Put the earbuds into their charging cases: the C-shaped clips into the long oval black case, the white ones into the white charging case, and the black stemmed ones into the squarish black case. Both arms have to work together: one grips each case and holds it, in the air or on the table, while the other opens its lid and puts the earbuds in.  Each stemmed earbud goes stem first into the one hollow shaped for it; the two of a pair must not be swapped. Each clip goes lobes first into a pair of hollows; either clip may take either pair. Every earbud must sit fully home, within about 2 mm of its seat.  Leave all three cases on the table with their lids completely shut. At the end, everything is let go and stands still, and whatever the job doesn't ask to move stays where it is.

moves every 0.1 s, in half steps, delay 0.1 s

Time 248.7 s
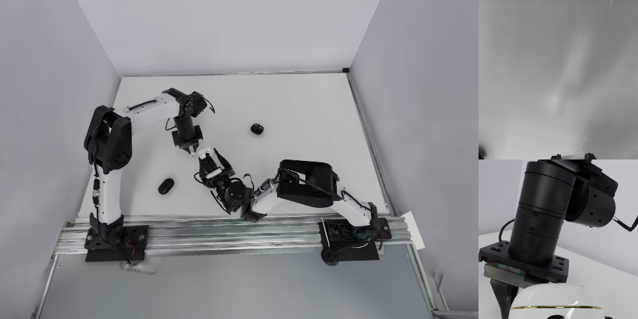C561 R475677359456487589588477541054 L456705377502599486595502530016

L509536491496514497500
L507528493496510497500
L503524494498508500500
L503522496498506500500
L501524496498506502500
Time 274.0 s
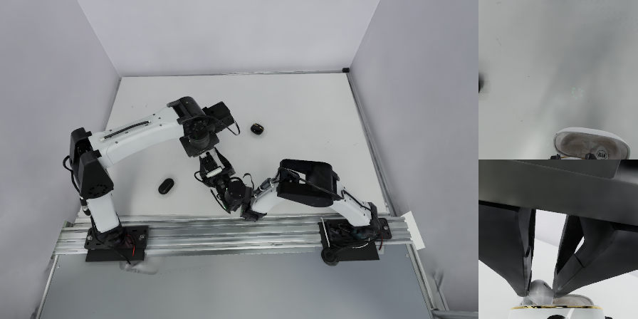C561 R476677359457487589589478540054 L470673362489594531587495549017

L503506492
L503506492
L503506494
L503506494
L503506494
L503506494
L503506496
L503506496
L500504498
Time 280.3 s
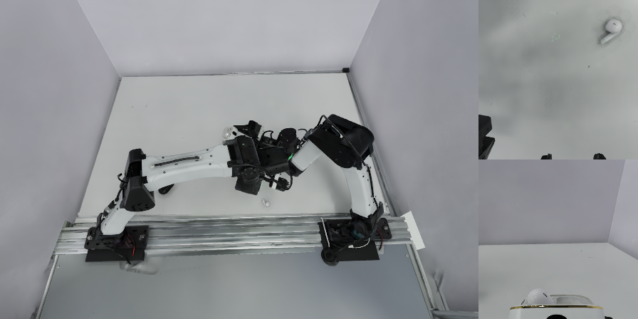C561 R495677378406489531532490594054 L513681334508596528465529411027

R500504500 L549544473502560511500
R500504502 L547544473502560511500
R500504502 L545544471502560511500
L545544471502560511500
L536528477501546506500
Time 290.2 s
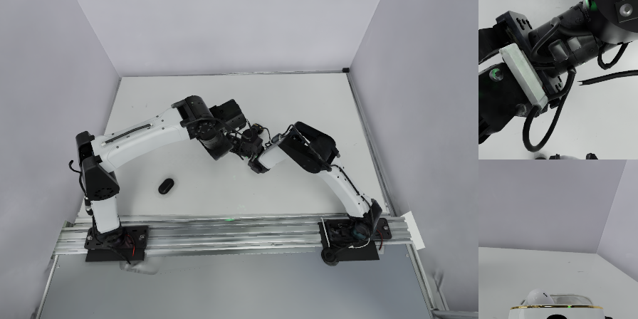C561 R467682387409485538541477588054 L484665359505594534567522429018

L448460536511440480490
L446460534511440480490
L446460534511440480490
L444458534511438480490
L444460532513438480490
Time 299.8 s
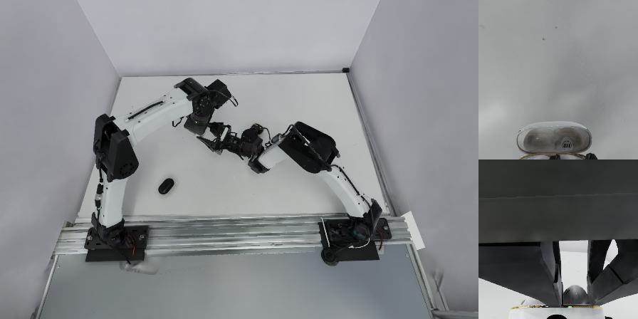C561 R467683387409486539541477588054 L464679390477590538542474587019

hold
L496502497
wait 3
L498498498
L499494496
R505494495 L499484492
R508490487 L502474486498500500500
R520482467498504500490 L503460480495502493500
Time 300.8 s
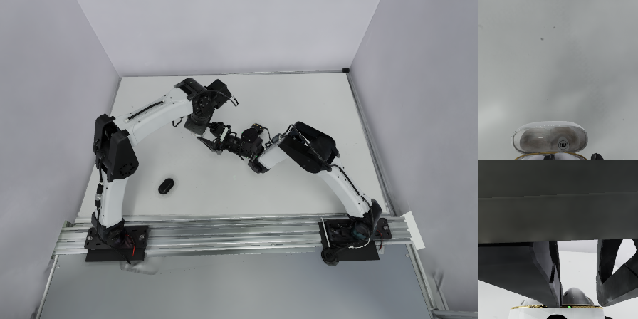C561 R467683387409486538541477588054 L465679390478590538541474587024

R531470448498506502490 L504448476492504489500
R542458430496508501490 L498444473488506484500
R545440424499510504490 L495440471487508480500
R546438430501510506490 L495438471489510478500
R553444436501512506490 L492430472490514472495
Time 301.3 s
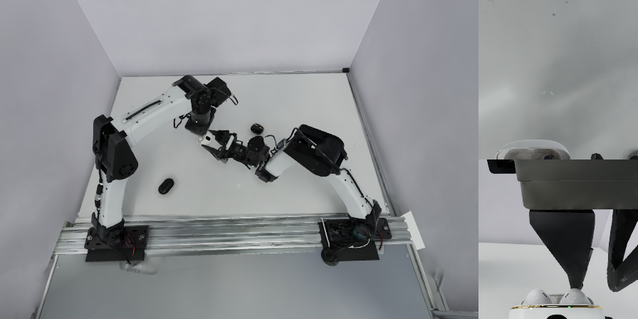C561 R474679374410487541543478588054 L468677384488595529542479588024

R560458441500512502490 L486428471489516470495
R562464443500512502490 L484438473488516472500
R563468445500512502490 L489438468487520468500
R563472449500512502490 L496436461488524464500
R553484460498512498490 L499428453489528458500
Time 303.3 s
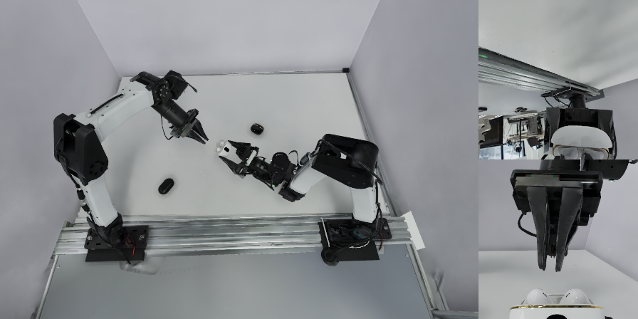C561 R490670359414486549551479583054 L474669365568566467557482580012

L507506505481504465495
L507502505485504465495
L508498503485502465500
L505494505489502470500
L503492507489500470496
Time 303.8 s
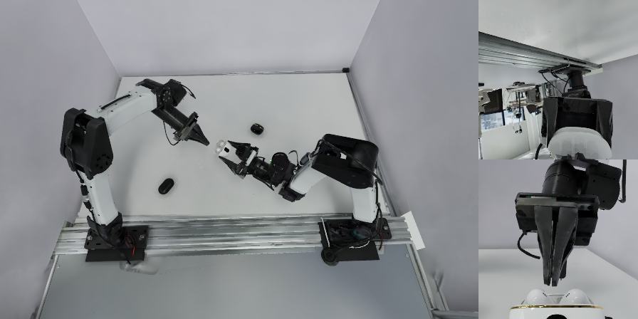C561 R489671359414486549551479584054 L475673365576551459555484582004

L501492508487498468500
L499492508488498472500
L499492508492498474500
L501488508494498477500
L499484504497498481500
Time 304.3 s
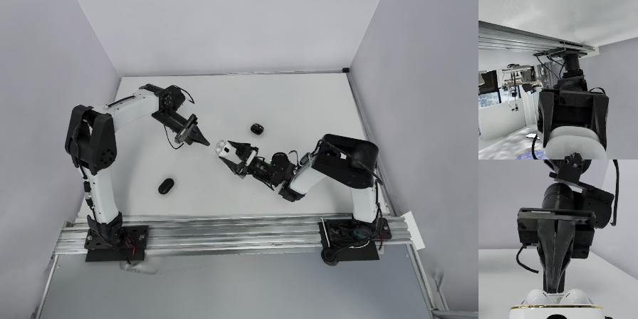C561 R489671359414486549551479584054 L476675366581539457552483584000

L499484506498498486500
L497484506500498488500
L497484506500498490500
L497486506499498492500
L497488504501498494500
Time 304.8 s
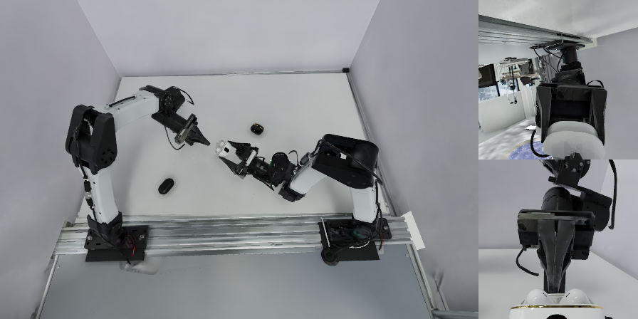C561 R489671359414486549551479584054 L476674366583535457551482584000

L498492502
L500494500
L500496500
hold
hold
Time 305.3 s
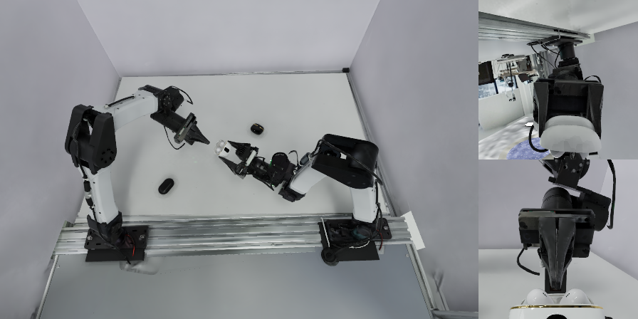C561 R489671359414486549551479584054 L476673367584533458550481584000

L507502497502502498500
L515508494
L524514492
L530520487
L534518487
L537512486
L534504489
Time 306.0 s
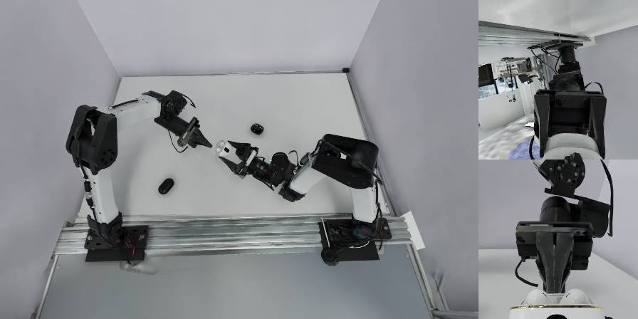C561 R489671359414486549551479584054 L479679365584533457550481584000

L532498493
L527490494
L523482494
L519476493
L518474491
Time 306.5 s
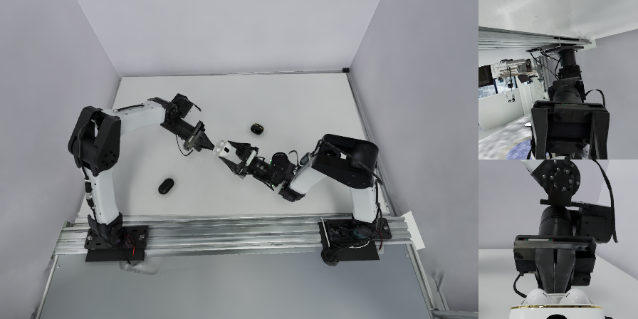C561 R489671359414486549551479584054 L482681364584533457550482585000

L516472490
L514472488
L512470488
L510470487
L506466489
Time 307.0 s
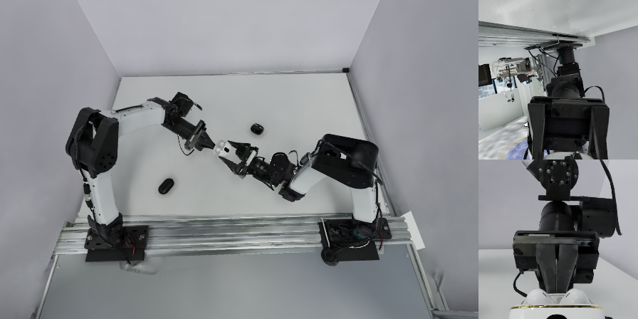C561 R489671359414486549551479584054 L483678363585533458550481585000

L504466490
L501462492
L501460492
L502452490
L506444489
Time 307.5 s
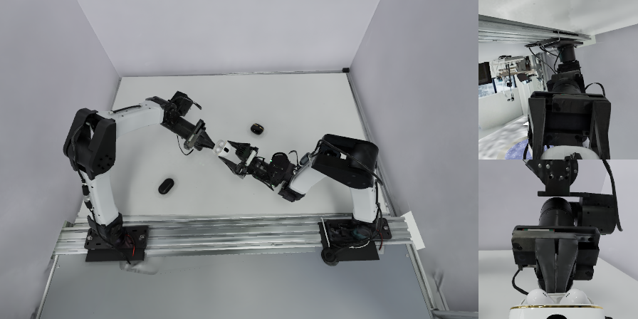C561 R489670358414486549551479584054 L483677362584533457550483585000

R502504502 L510440487505502497500
R502508502 L513440484507502497500
R502508502 L516450486
R500508502 L519458485
R500508502 L520470487
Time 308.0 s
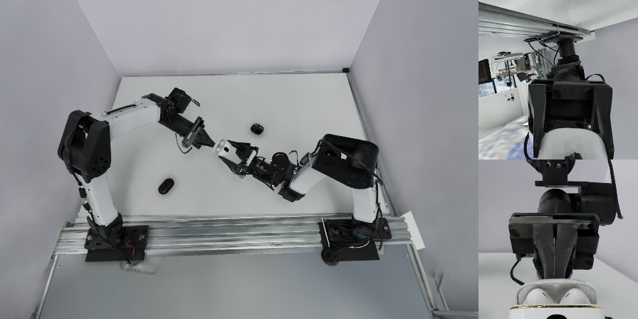C561 R489670358414485549551479584054 L483671361585533458550481585000

R500508502 L520478489
R500508500 L517480493
R500506500 L513482494
R498506500 L505476497
R500506500 L496468499
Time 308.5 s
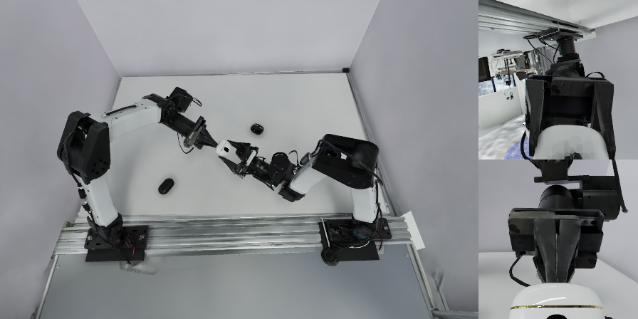C561 R489670358414485549551479584054 L484671361585532458549482585000

R498506498 L490460498
R500506500 L488450500
R500508500 L486444500
R500506502 L482440501
L484452497
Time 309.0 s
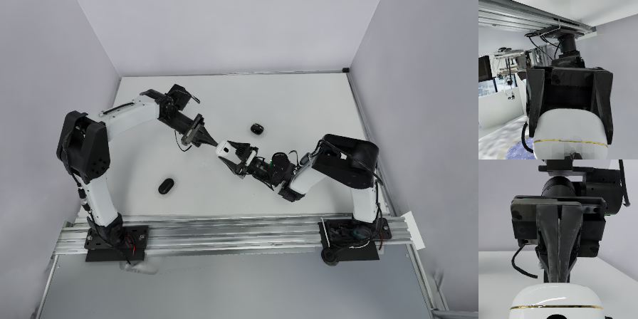C561 R489670358414486548550479584054 L483667361584533457550482584000

L490462496
L495472493
L499474494
L501474496
L502474498
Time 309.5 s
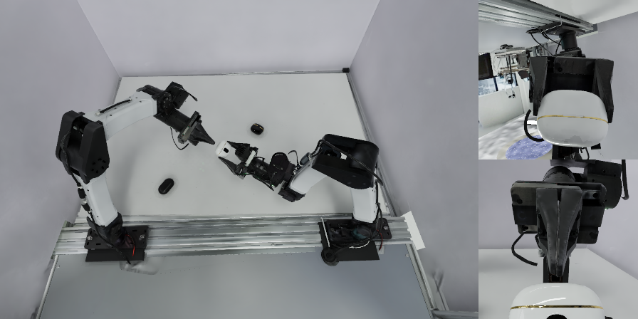C561 R489671358414487548550479584054 L481665361584533457551483585000

L502474500
L502480500
L502490498
hold
L500506498
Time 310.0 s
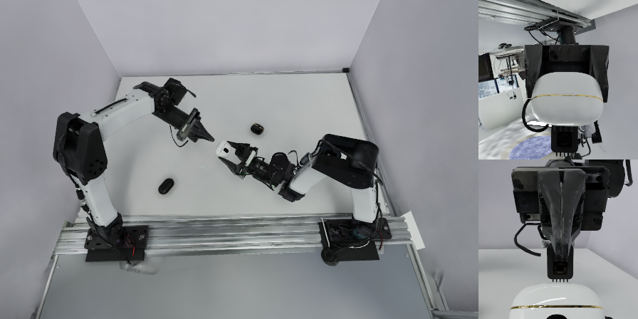C561 R489671358414487548550479584054 L481661361584533458550479584000

L500506498
L500506498
L500506498
L500506498
L500506498
L500506500
L500504500
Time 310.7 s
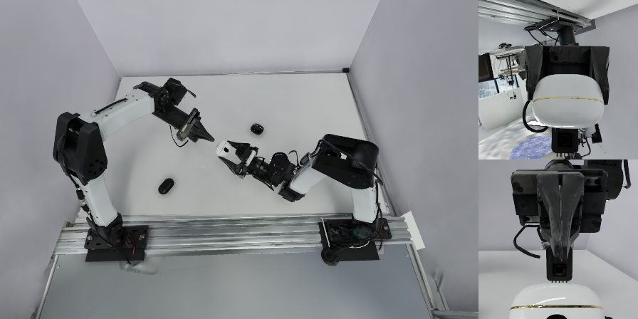C561 R489670359414486549551479584054 L481661361584533458550479584000

L500504500
R507510507497500495490 L500504500
R512516514497500491490 L500504500
R527534523493500483490 L500504500
R542554531488500474490 L500504500
R558572530481500465490 L500504500
R567578523478498460490 L500504500
R563566514477496464490 L500504500
R564566506475494466490 L500504500
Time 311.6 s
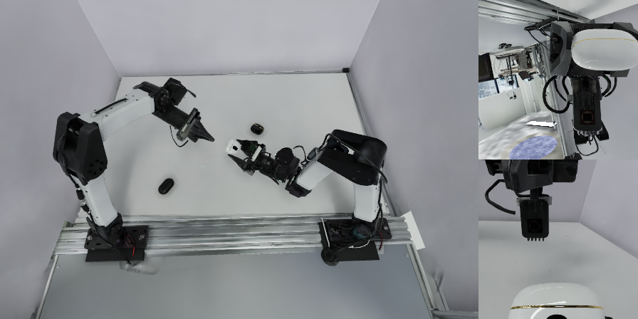C561 R499680366415503553551478583054 L481661361584533458550479584000

R569576501473492465490 L500504500
R572582495471492465490
R577582488469494469490
R578578480466494470490
R577576474466494472490
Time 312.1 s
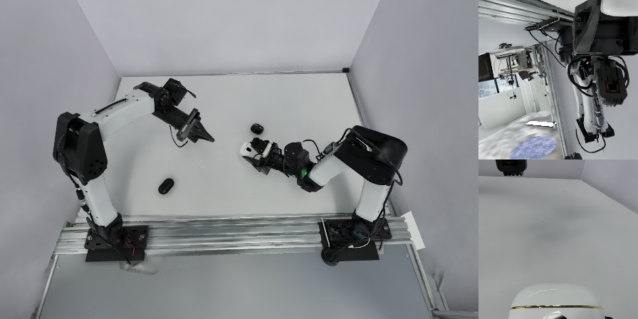C561 R511692369418525552549482586054 L481661361584533457550479584000

R578576470464494474490
R578576466463494476490
R575576459463494478490
R555556462472492483490
R541550462476492488490
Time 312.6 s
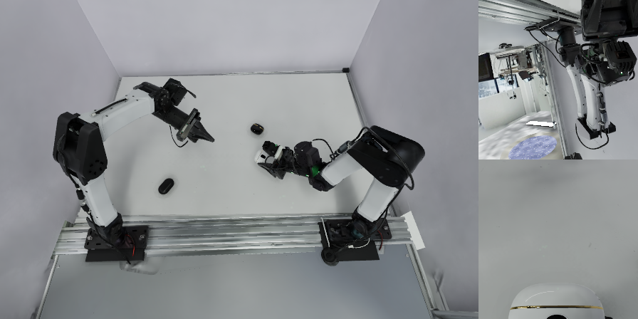C561 R525703367423544547548491587054 L481661361584533457550479584000

R532544465479492491490
R534546467481494491490
R535546469481496491490
R529542470483494491490
R525544472485494492490
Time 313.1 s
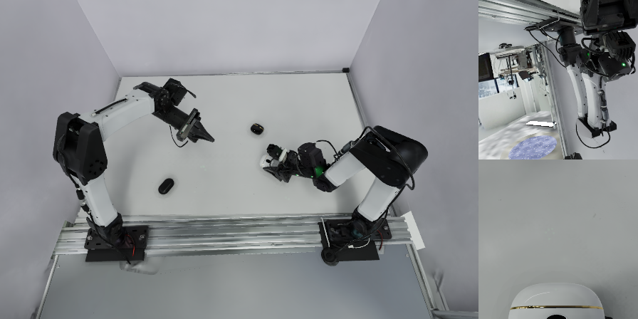C561 R528706365424548544548495588054 L481661361584533457550479584000

R521544473485494494490
R519546471487494494490
R518540475489494494490
R514528478492494497490
R511520482494496499490
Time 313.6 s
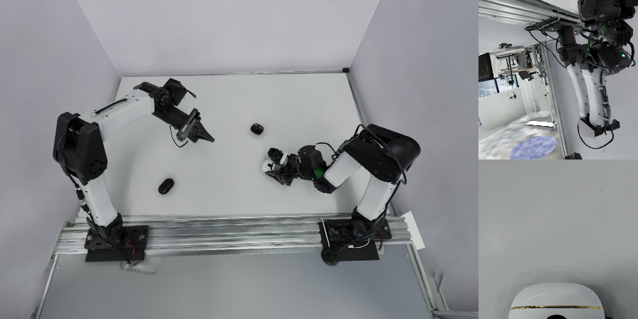C561 R530712363426553541547498588054 L481661361584533457550479584000

R511518483496496499490
R511518482496496499490
R511516482496496499490
R511512483496496499490
R509510483496496499490
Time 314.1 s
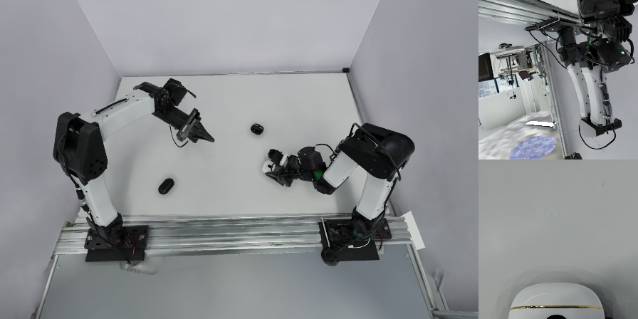C561 R530713363425552542547497588054 L481662361584533457550480584000

R509510483494494499490
R511512483494496497490
R509512483494496497490
R506508487496496497490
R503504492
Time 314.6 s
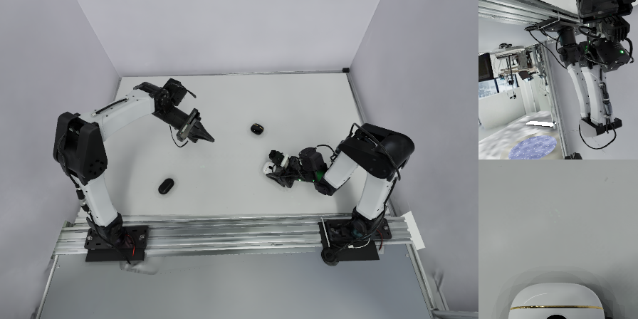C561 R531714362425553540546499589054 L481662361584533457550480584000

R501502496
hold
hold
hold
hold
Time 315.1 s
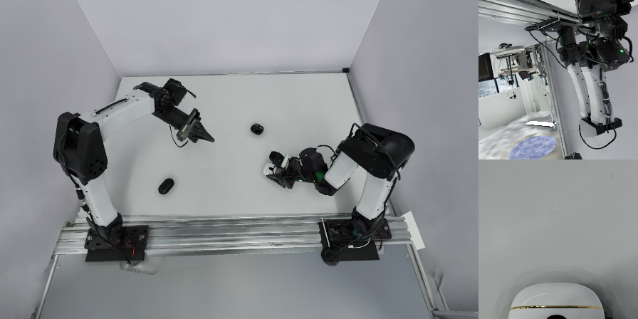C561 R531714361425553539545499589054 L481662361584533457550480584000

hold
R502500500498500500519
R502500500498500500519
R502500500498500500516
hold
hold
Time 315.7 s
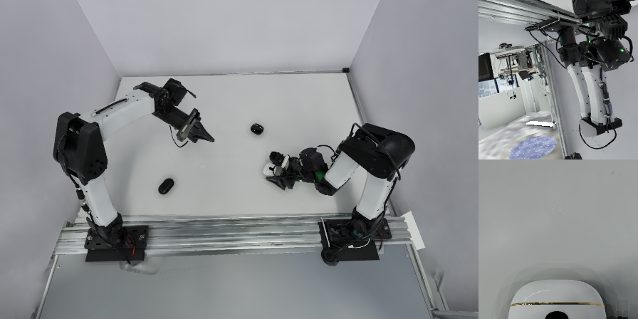C561 R531715361425554538545500589072 L481662361584533457550480584000

hold
R502494500
R506492499
R515482494
R526476490
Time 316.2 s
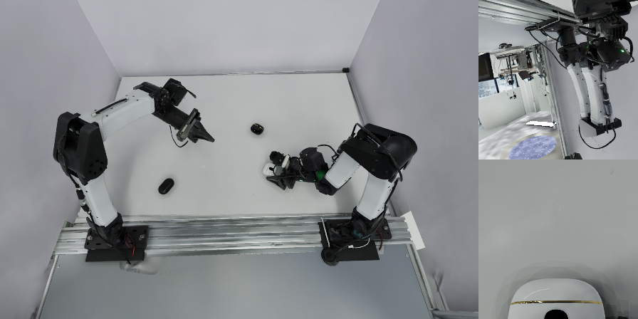C561 R532714361425554538546500589072 L481662361584533457550480584000

R533466483502500500500
R533462481
R527458480
R524458479
R519464481495498495500
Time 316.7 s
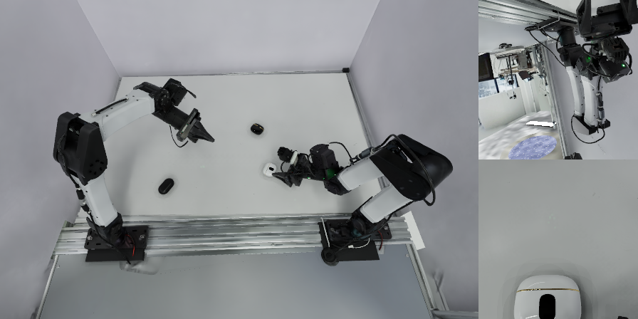C561 R537702360424549542546497588072 L481662361584533457550480584000

R515474480491498494500
R511488483489498494500
R506494489491498494500
R498496498495498495500
R495494503
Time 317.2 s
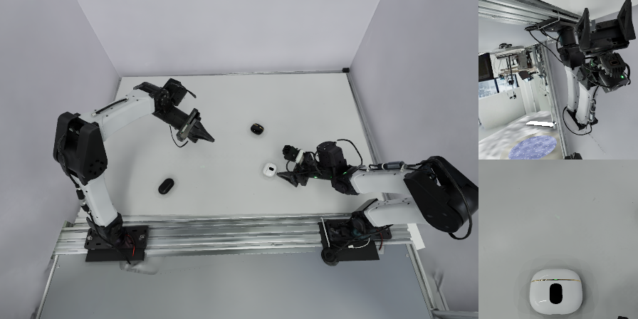C561 R540698357425553539546499589072 L481662361584533457550480584000

R493492507
R492490509
R490486511
R490486511
R490486511
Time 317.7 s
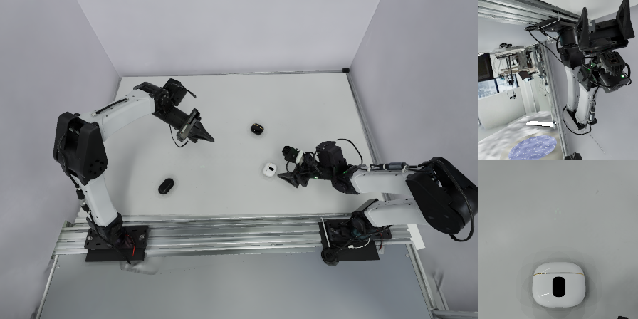C561 R540698357425554539546499589072 L481662361584533457550480584000

R495492505
R498498502
hold
hold
hold
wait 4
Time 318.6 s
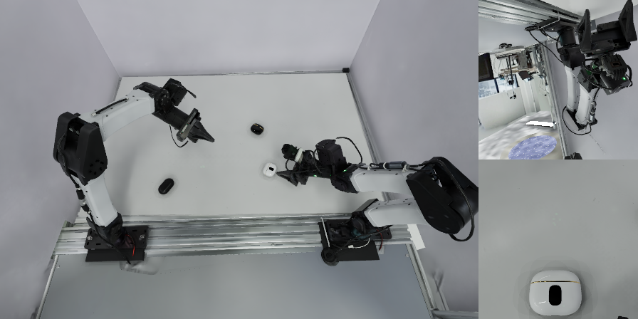C561 R539697358425553539545499589072 L481662361584533457550480584000

hold
hold
hold
hold
hold
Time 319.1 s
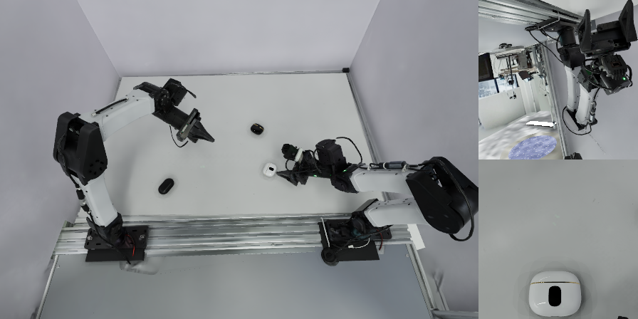C561 R539697358425553539545498589072 L481662361584533457550480584000

done
